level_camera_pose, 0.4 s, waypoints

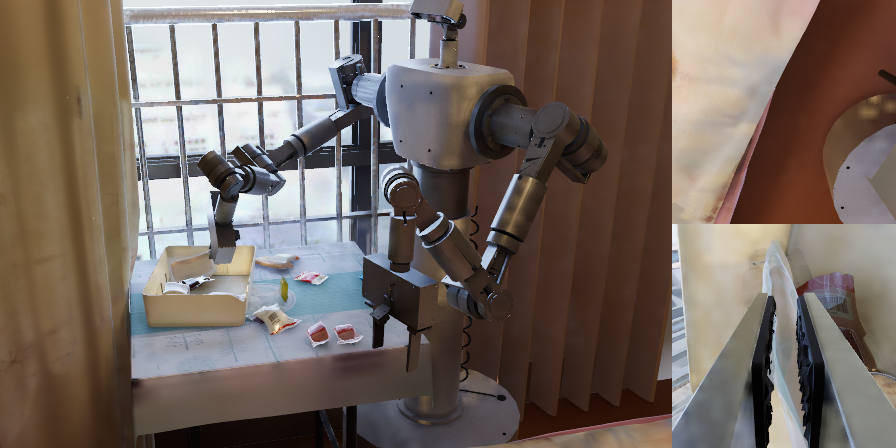R -322 758 1851, -26 77 58, 20 63 -75, 7. L 112 724 1272, -3 100 0, -57 -2 82, 94. Camera 860, 0 34 94, 100 0 0
R419689713474577558520563425007 L528681568497600500443498582094

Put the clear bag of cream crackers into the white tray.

R420691713473577558520563425067
